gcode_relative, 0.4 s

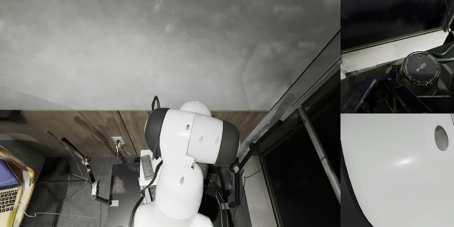R 220 -225 43, -24 -73 -64, -95 31 0, 64. Camera -2 6 1054, 54 -1 -84, -2 -100 0

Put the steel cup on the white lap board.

G91 G1 X-1.5 Y-0.3 Z3.6 A0.0 B0.0 C0.0 S18.5
